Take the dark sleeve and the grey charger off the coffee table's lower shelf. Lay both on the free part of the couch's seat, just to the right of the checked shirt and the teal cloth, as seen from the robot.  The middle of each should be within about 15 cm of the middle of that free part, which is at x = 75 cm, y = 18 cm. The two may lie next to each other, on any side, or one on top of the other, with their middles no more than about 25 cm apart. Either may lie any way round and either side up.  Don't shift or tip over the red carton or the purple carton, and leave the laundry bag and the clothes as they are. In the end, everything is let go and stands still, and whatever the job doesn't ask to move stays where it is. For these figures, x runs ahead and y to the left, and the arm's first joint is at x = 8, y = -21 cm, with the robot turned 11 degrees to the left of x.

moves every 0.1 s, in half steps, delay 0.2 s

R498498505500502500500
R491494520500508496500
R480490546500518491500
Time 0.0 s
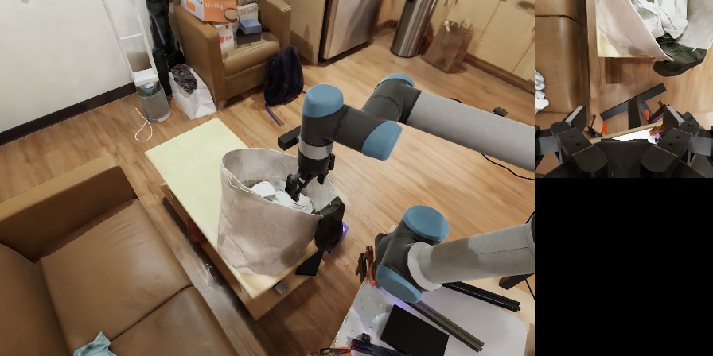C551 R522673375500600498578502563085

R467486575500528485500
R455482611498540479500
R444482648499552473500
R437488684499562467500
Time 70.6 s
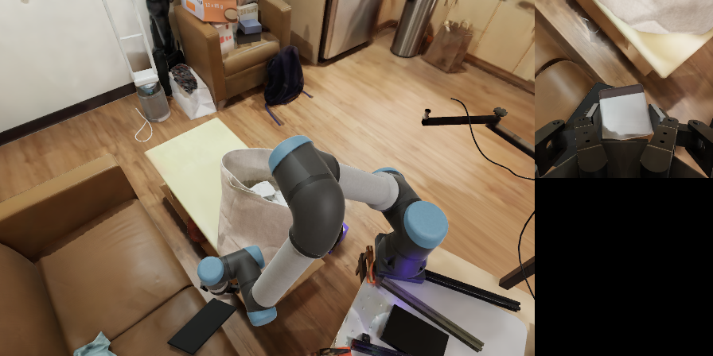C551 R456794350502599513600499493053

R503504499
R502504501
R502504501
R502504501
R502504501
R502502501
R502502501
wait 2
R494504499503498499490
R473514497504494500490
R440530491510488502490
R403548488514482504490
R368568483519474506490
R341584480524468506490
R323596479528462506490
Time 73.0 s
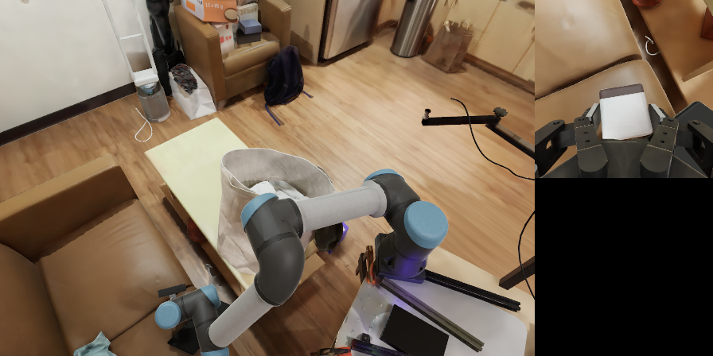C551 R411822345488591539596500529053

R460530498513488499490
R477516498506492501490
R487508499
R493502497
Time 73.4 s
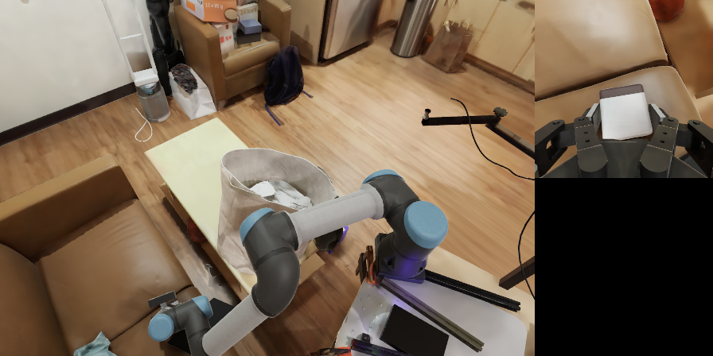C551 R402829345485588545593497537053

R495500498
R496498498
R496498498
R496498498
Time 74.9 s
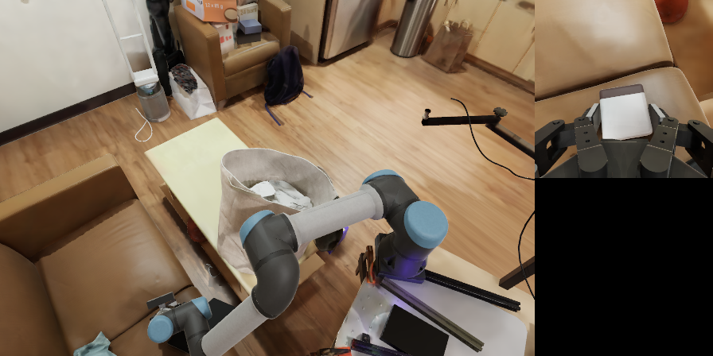C551 R401830345484587546592497538053

R500508500
R500508500
R500506500
R500506500
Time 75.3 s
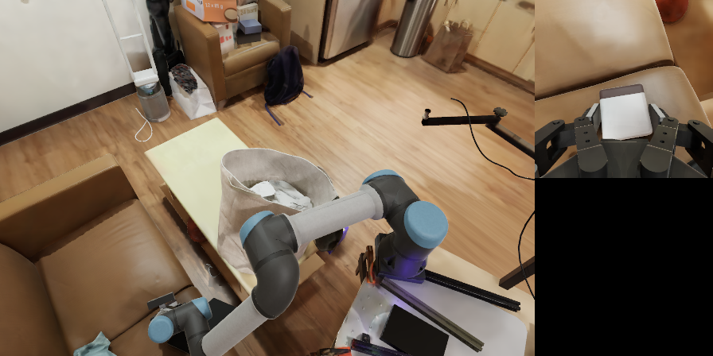C551 R401831345484587546592497538053

R500506500
R498506499
R498508499
R498508499
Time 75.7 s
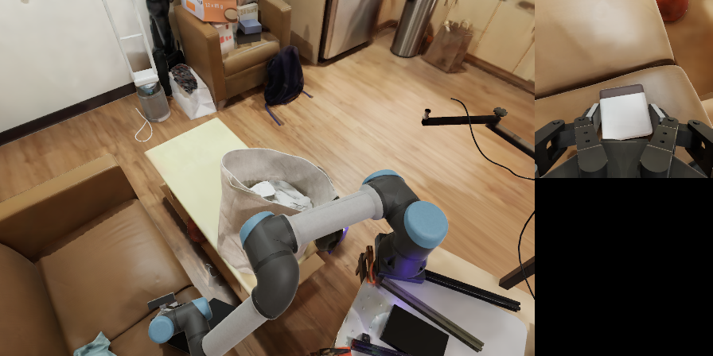C551 R401832345484587546592497538053

R500508500
R500508500
R500508500
R500500500
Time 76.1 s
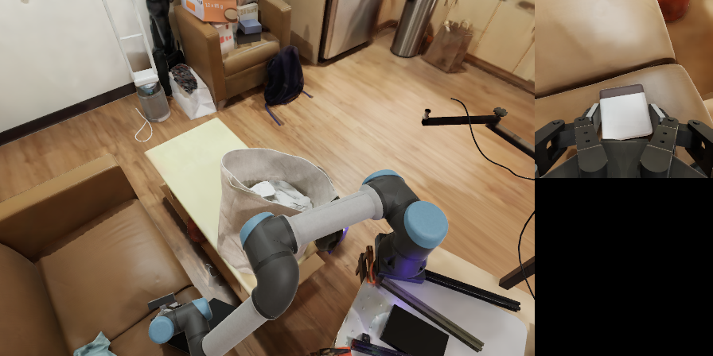C551 R401833345484587546592497538053

hold
hold
hold
R500500500500500500524
R500500500500500500524
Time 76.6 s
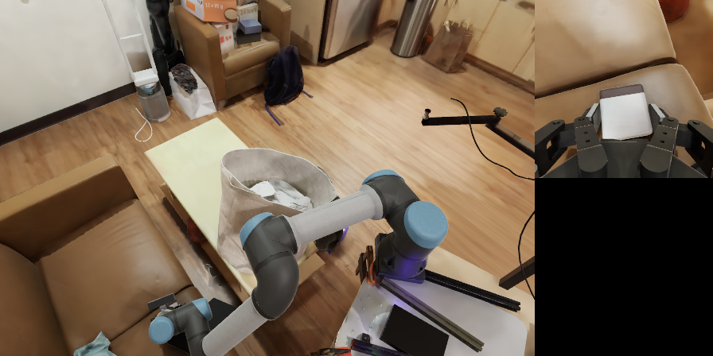C551 R401833345484587546592497538053

R500500500500500500524
R500500500500500500524
R500500500500500500523
R500500500500500500509
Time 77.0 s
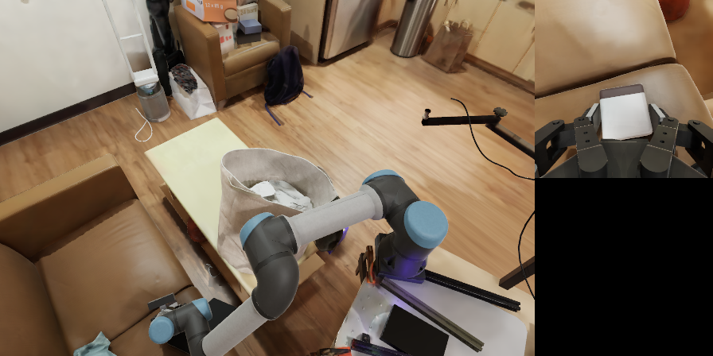C551 R401833345484587546592497538061

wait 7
R504466491
R509432480
R509398474
R509374469
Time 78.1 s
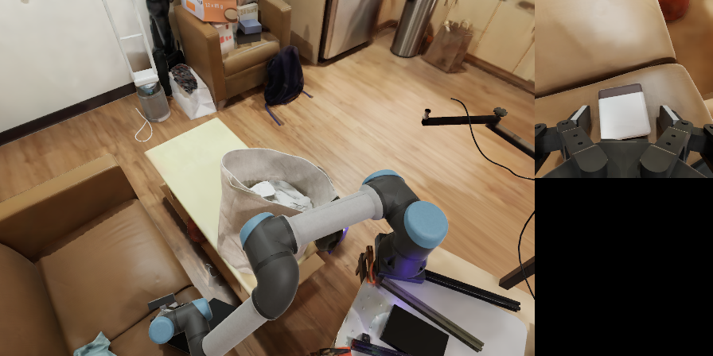C551 R401833344484587546592497538077

R508360471
R508354471
R507386479
R505420485
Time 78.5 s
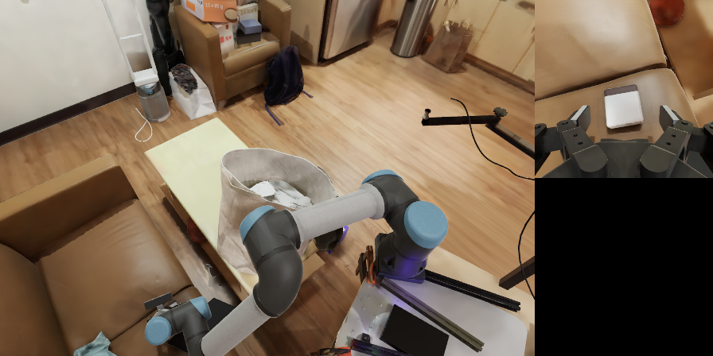C551 R402820341484587546592497538077

R503452493
R502474496
R501484498
R499490497
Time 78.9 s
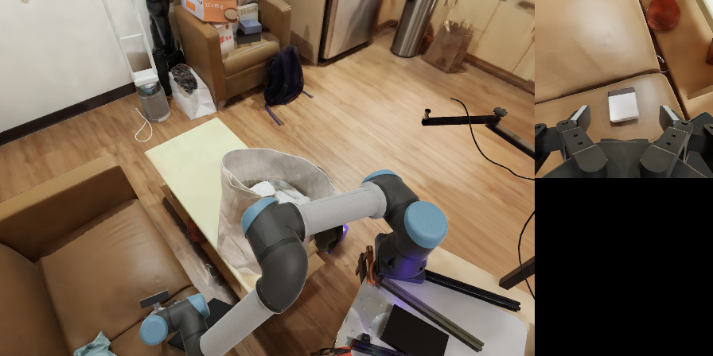C551 R403809339484587546592497538077

R499494497
R499496497
hold
hold
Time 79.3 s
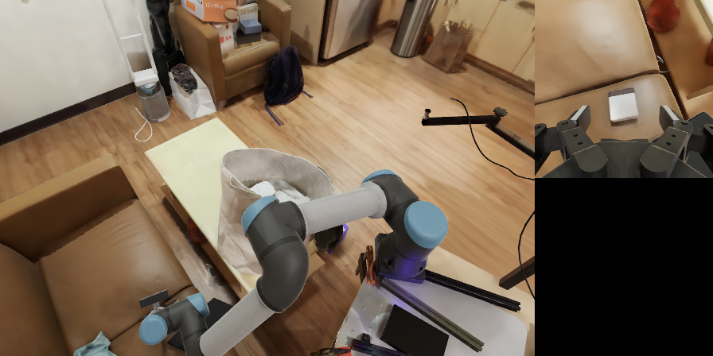C551 R403807339484587546592497538077

hold
hold
hold
hold
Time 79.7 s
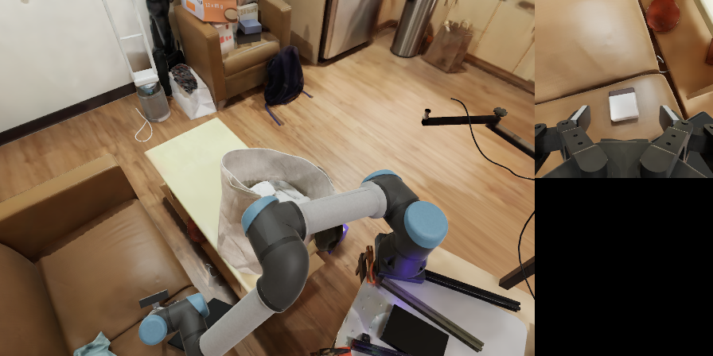C551 R403807339484587546592497538077

hold
hold
hold
hold
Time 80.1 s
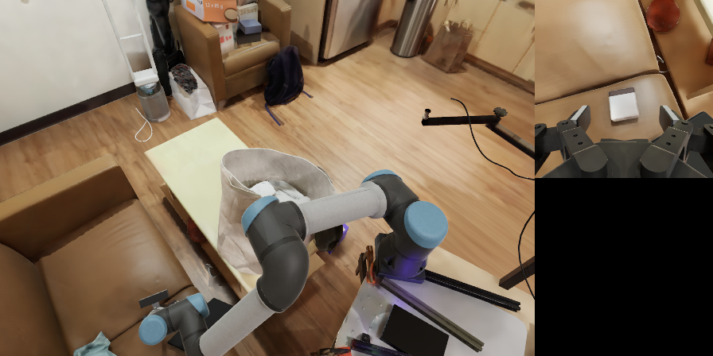C551 R403807339484587546592497538077

hold
hold
hold
hold
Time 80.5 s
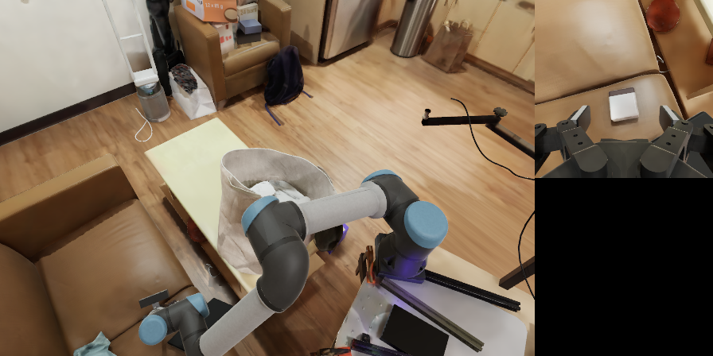C551 R403807339484587546592497538077

done
